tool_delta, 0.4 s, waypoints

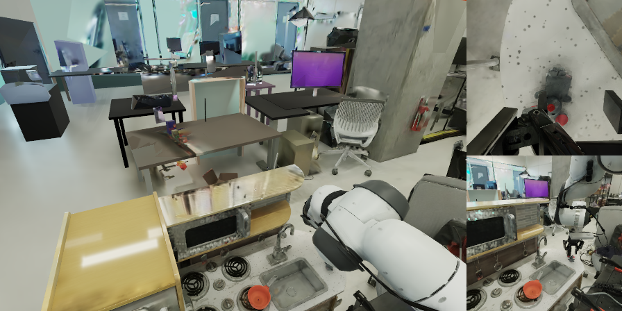R 430 916 752, -2 100 2, -97 -2 24, 56. Camera 991, 0 47 88, 100 0 0

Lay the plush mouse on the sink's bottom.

R502489561503508509501
